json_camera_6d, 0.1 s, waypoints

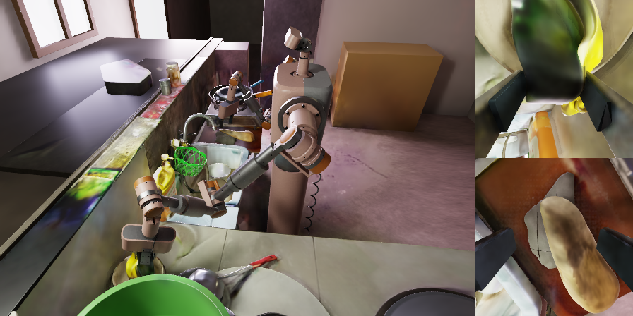R -71 -212 1776, -18 72 67, 65 -42 63, 77. L -294 311 924, -30 63 72, -95 -14 -27, 49. Camera 1059, 0 -83 -56
{"right": {"position": [-0.071, -0.212, 1.776], "rotation": [-0.734, -0.553, 0.394, 0.655, -0.423, 0.626], "gripper": 0.077}, "left": {"position": [-0.294, 0.311, 0.924], "rotation": [0.070, 0.767, -0.637, -0.953, -0.139, -0.271], "gripper": 0.049}}

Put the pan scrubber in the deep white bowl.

{"right": {"position": [-0.071, -0.212, 1.777], "rotation": [-0.727, -0.561, 0.396, 0.662, -0.420, 0.620], "gripper": 0.078}, "left": {"position": [-0.297, 0.322, 0.913], "rotation": [0.075, 0.746, -0.662, -0.948, -0.153, -0.280], "gripper": 0.042}}
